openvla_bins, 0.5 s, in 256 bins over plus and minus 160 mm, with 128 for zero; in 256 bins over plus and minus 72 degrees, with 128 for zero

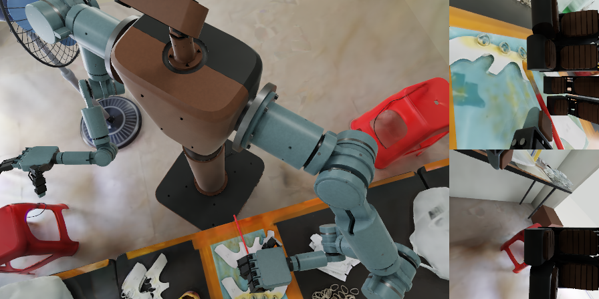R -697 130 955, -14 88 45, 95 25 -20, 145, tips -79 -43 124, -125 -204 92, -101 -218 86, -14 -82 62, 5 -92 53. L 87 403 915, -10 59 80, -86 35 -37, 8, tips -70 86 96, -68 104 102, -43 108 97, -12 82 61, 8 92 53. Base. Camera 1034, 0 -34 -94

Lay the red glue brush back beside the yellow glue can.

128 128 128 128 128 128 254 128 128 128 128 128 128 128 128 128 128 128 128 128 128 128 71 156 116 123 116 104 11 128 128 128 128 128 128 128 128 128 128 128 128 128 128 128 128 128 128
